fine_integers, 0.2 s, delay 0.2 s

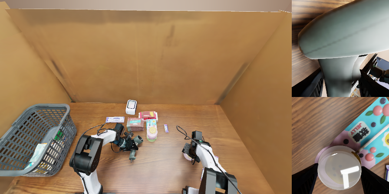R 246 -328 63, 16 -11 -98, -57 -82 0, 66. L 280 65 56, -12 -70 -70, 1 -71 71, 50. Camera -45 -14 913, 71 0 -71, 1 -100 1
24597,-32807,6314,29310,-9177,2907,6647,28022,6539,5567,23496,-455,-1504,4952

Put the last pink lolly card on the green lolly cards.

26473,-21503,12441,32783,-1684,3093,6004,27896,5799,7193,23091,-1174,-922,4253
